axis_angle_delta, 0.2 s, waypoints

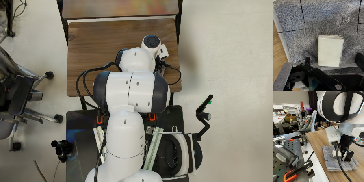R 557 -107 15, 0 0 -100, 45 89 0, 88. Camera 99 -47 1297, 25 0 -97, -1 -100 -1

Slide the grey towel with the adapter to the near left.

position: -0.5 4.5 0.0; rotation: 0.00 -0.01 1.00 5.7
